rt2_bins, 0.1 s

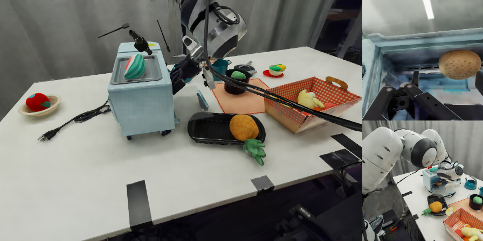R 739 226 96, 29 69 -66, -92 38 0, 77. Camera 147 393 434, 73 -28 -63, -39 -92 -4

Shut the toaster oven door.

0 129 110 133 124 131 121 67
